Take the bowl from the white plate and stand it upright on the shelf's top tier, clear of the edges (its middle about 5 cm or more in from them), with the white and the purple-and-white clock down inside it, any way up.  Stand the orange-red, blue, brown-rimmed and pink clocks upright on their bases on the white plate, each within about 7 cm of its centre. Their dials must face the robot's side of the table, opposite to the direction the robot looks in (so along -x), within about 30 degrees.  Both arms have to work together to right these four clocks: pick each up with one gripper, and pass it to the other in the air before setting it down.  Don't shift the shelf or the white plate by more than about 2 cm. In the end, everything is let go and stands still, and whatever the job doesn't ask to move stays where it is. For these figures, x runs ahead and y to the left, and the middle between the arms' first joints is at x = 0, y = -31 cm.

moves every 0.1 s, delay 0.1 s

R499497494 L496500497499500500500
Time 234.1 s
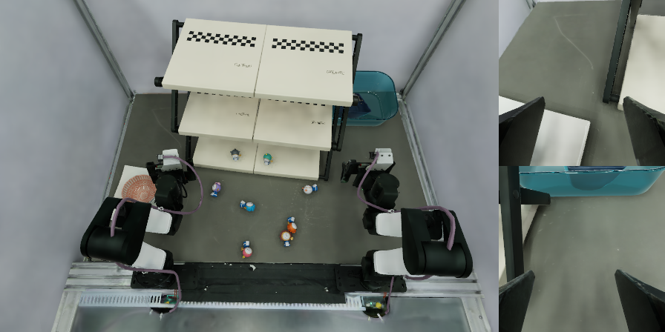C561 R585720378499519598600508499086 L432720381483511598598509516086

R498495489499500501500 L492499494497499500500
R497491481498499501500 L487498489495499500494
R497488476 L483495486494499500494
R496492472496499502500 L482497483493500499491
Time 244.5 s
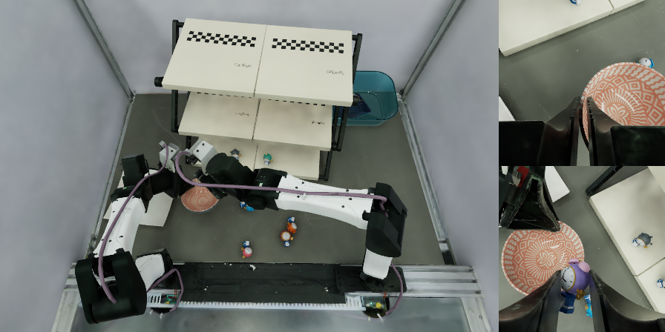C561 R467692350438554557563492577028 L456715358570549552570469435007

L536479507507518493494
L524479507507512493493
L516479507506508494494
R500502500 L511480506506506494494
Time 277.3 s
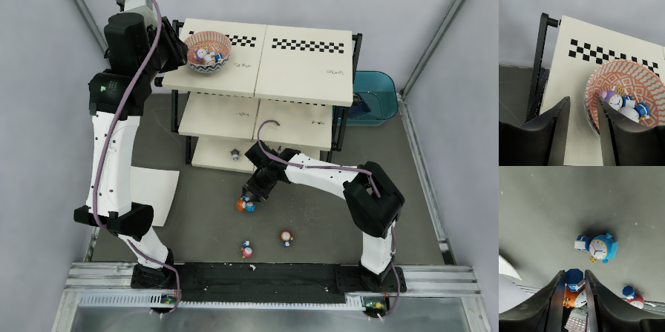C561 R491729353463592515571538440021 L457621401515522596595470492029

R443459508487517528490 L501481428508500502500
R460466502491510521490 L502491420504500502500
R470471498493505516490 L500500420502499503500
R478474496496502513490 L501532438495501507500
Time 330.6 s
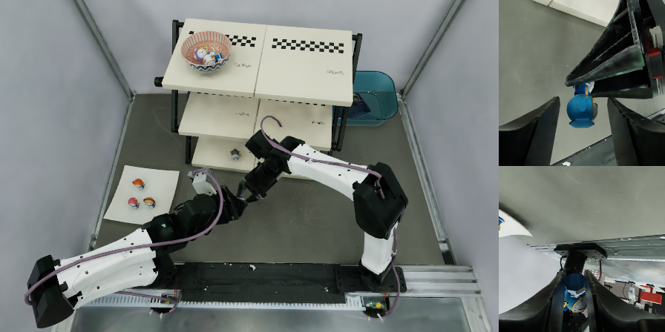C561 R490714342455589490568527431020 L489708337549547573578438488047

L500504499499501501460
L500503499499501500472
L500502499499501501472
L500502499499500501472
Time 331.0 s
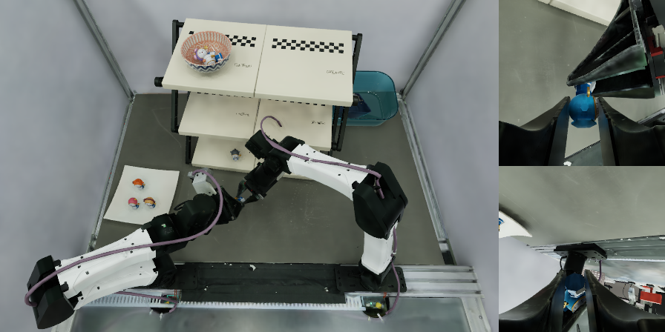C561 R490715342455589490568526431020 L488709337550548572578438488029

hold
hold
R500499500500500501523
R500499500500500500523
R500499500500500501521
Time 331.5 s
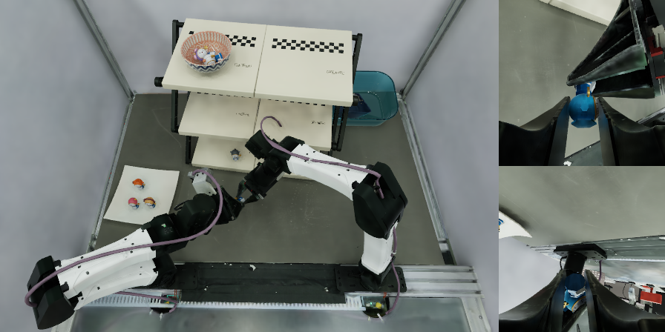C561 R490715342455589490568526431030 L488709337550548572578438488029

hold
hold
L500498501
L500497501
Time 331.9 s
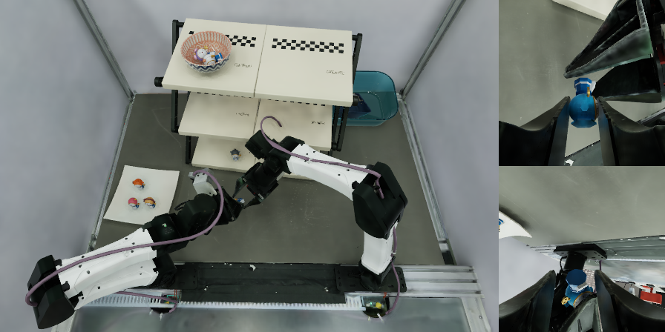C561 R490715342455589490568526431042 L488710337549550572578439489029

R502502504 L497493495
R505505508 L493490489
R505505508 L481488489503502509490
R504505506 L472487492505503518490
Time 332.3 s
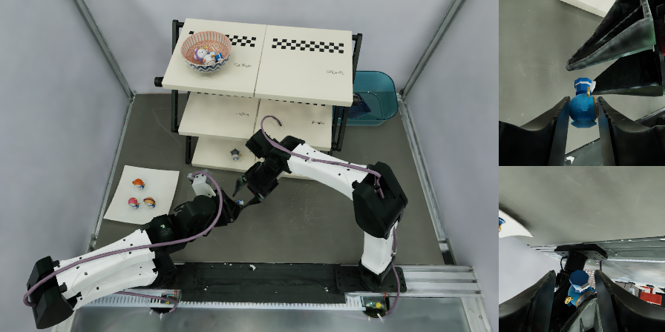C561 R490715344455589491567527431042 L487710335549550571579439488029

R502505501 L459492502506506533490
R501505499 L451499508507509544490
R501505499 L443505512504514552490
R501505499 L438510512501517556490
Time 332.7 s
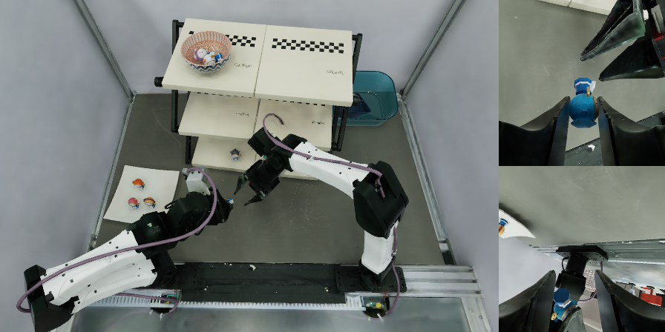C561 R491715345454588491567528432042 L478705336541556572589459481029

R501505499 L437510511496522556490
R501503499 L439508507492526554490
R501502500 L440506507487531551490
L440505507483534548490
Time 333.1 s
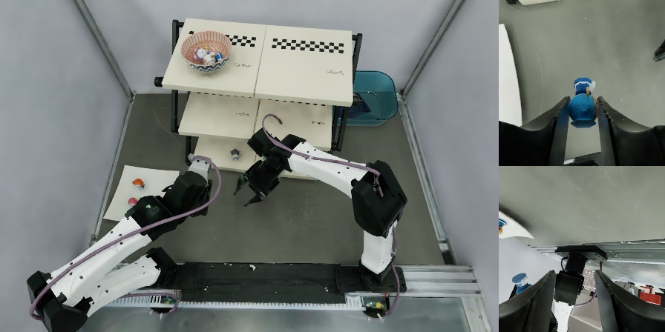C561 R491715344454588490568527432042 L458707342513574566594512468029

L440505508478538543490
L440505509475541539490
L441505512472544531490
L443506515470547526490
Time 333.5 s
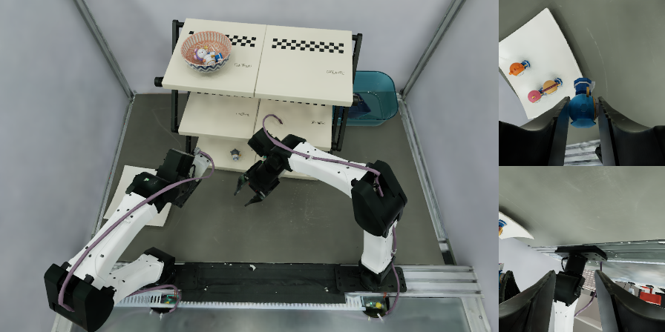C561 R491716345454588490568527431042 L437709347495589546572535440029

L445511521469549518490
L446515526468551512490
L452524534471548504490
L458531540475546499490
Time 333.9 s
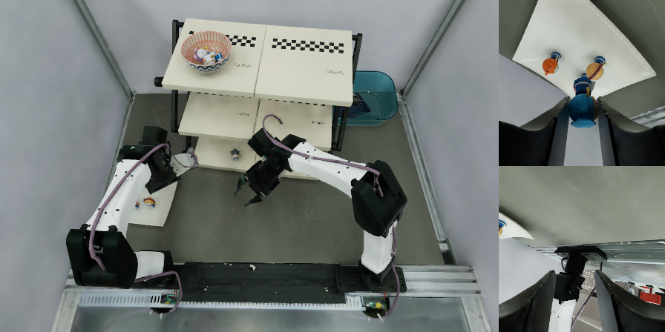C561 R491716345454588490568527431042 L417713357490598519540521411029

L475539531482537495490
L488541521489528494490
L499535509495519495490
L504529504498512496490
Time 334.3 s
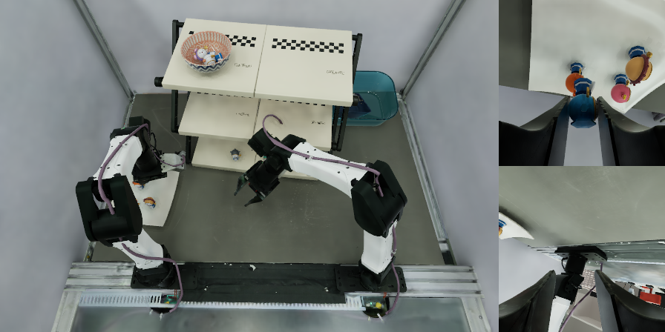C561 R491716345454588490568527431042 L408725366495600506516507402029

L506521498498508496490
L506515496498505496490
L506509496498503496490
L507508494497503496490
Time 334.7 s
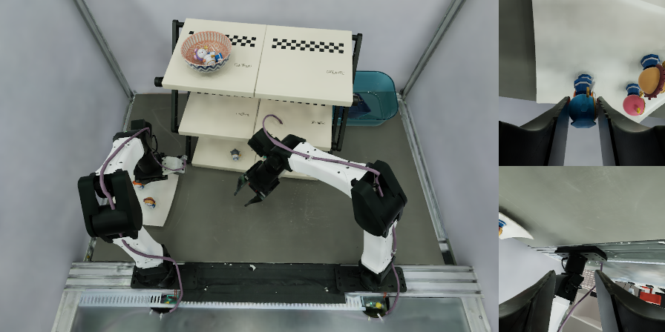C561 R491716345454588490568527431042 L408728368496600508511508401029

L507508492496503496490
L507508491496502496490
L506507491496502497490
L505505493497501498490
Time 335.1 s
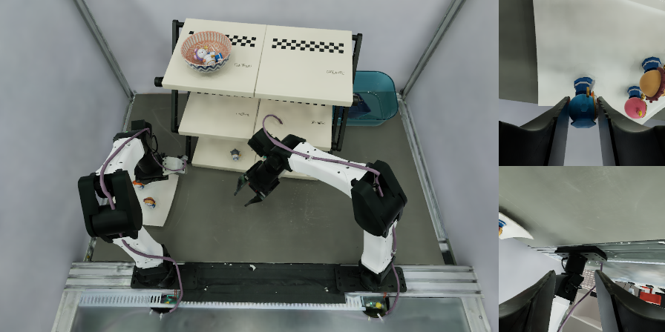C561 R491716345454588490568527431042 L409729367498600507510507401029

L503503495
L501501496
L500500496
L500500497
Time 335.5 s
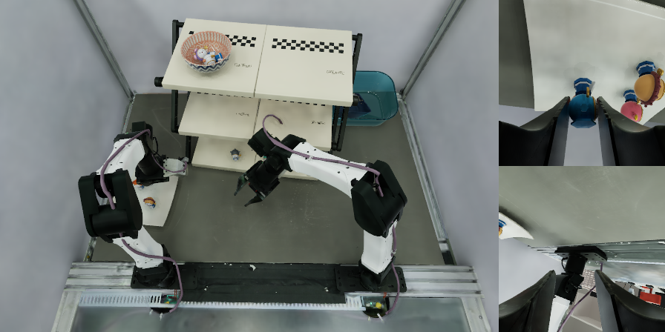C561 R491716345454588490568527431042 L410730366499600505509506401029

hold
hold
hold
hold
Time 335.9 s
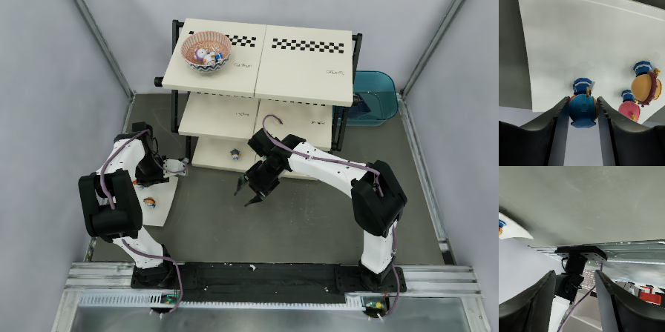C561 R491716345454588490568527431042 L410730366499600505509505401029

hold
L499508500
L499516500
L499520501
L499520506
L498515510503500500490
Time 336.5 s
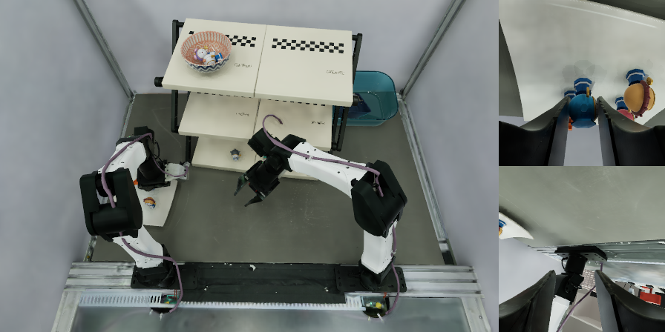C561 R491716345454588490568527431042 L410735363500600501510501400029

L498511511504500501490
L498507510504500501490
L499504508504500501490
L498503506503500500525
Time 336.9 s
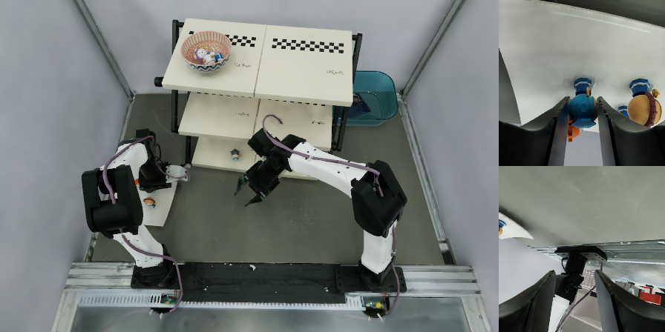C561 R491716345454588490568527431042 L410737364500600501510501400029

L498503506503500500525
L499503506503500500523
L500502507
L500501506
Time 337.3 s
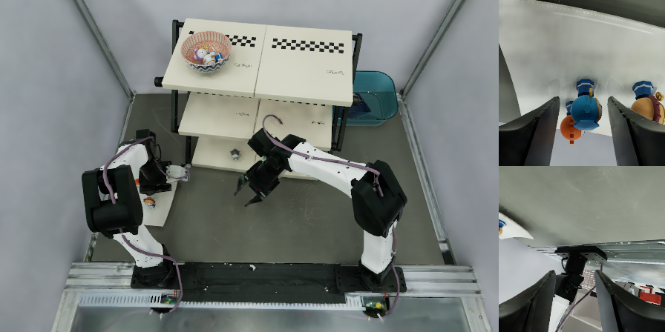C561 R491716345454588490568527431042 L410738365499600504509504401052

L500501504
hold
hold
hold
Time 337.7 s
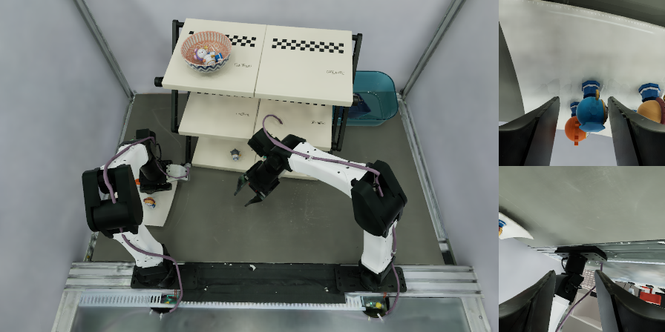C561 R491716345454588490568527431042 L410738366499600505509505401052

L500489500
L500479500
L500462500
L500447501
L503440501
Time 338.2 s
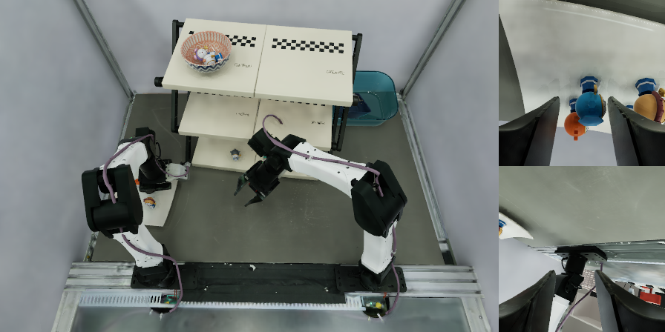C561 R491716345454588490568527431042 L410734366500600503509503400052

L507440497
L508450493
L509460491
L508473491
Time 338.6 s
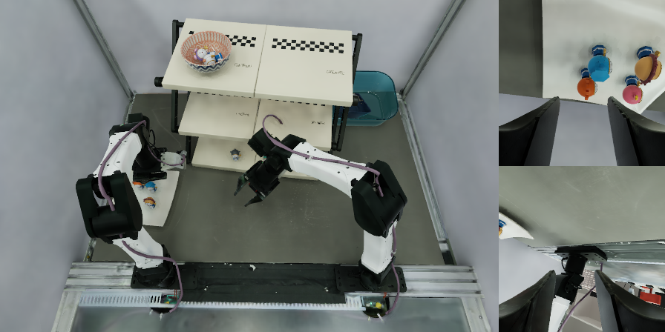C561 R491716345454588490568527431042 L410721368499600506509506401052

L507480493
L505484495
L503484498
L503484500503499501500
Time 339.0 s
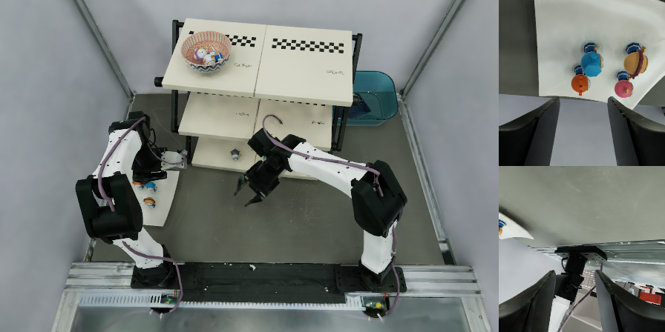C561 R491716345454588490568527431042 L411719366500600502509502400052

L503484501503499501500
L502486501503499501500
L501490500
L499497499
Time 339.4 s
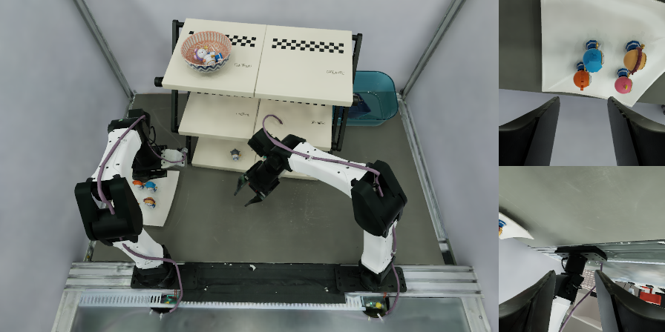C561 R491716345454588490568527431042 L412715366500600505509505401052

hold
L499502500
L499502501
L499502501
L499502501
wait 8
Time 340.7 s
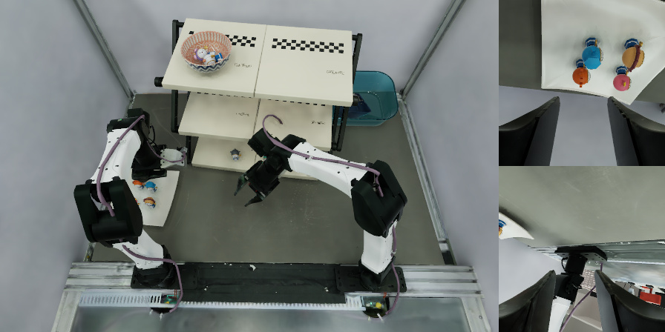C561 R491716345455588490568527431042 L412715366499600505510505401052

hold
hold
hold
hold
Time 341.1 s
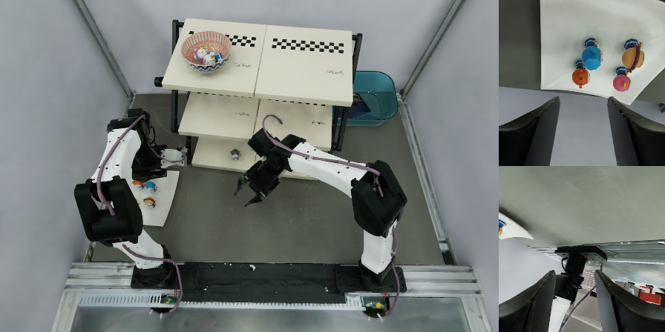C561 R491716345455588490568527431042 L412715366499600504510504401052

hold
hold
hold
hold
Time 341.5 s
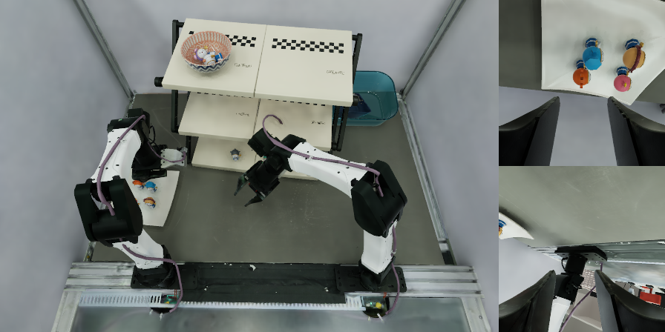C561 R491716345455588490568527431042 L412715366499600505510505401052

hold
hold
hold
hold
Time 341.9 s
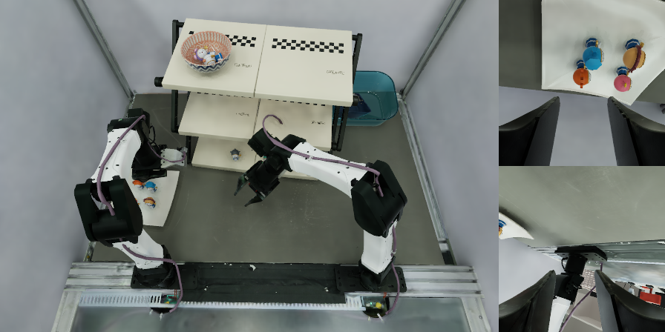C561 R491716345455588490568527431042 L412715366499600505510505401052

hold
hold
hold
hold
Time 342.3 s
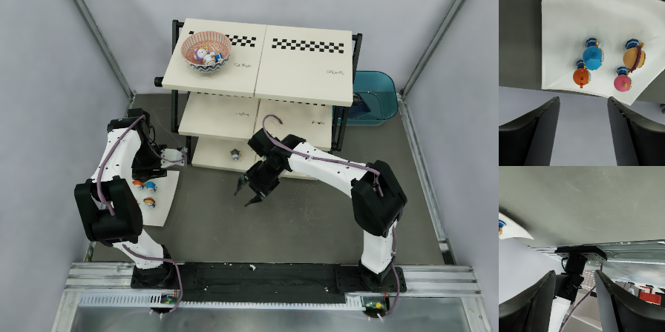C561 R491716345455588490568527431042 L412715366499600505510505401052

done
